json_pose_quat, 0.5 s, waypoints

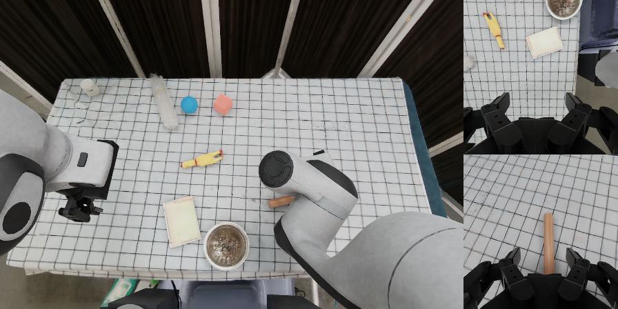R 417 -252 115, 17 -46 -87, -96 -29 -3, 72. L 333 247 312, 1 2 -100, -100 1 -1, 85. Camera 218 -30 825, 37 2 -93, 5 -100 0
{"right": {"position": [0.417, -0.252, 0.115], "rotation": [0.139, 0.773, -0.581, 0.212], "gripper": 0.072}, "left": {"position": [0.333, 0.247, 0.312], "rotation": [0.011, -0.702, 0.712, 0.005], "gripper": 0.085}}

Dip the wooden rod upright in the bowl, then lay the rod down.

{"right": {"position": [0.403, -0.256, 0.118], "rotation": [0.155, 0.775, -0.577, 0.206]}}
